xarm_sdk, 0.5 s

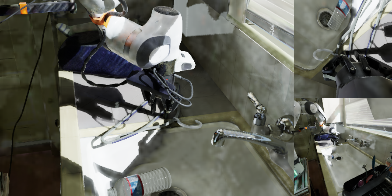R 553 367 14, 0 14 -99, -69 72 10, 40. Camera 253 -559 637, 23 83 -51, 96 -27 0
arm.set_servo_cartesian([552.7, 367.4, 14.4, 174.3, 5.6, -137.0])
arm.set_gripper_position(390)

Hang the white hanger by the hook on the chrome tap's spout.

arm.set_servo_cartesian([552.6, 367.1, 14.6, 174.3, 5.6, -137.0])
arm.set_gripper_position(2)
